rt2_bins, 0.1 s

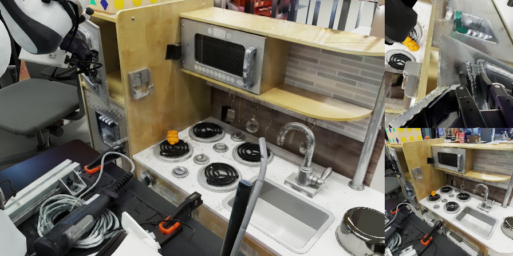R 424 370 296, 49 18 -85, -37 93 -1, 23. Camera -10 -490 650, 60 62 -51, 72 -70 0

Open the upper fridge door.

0 128 128 128 128 128 128 255
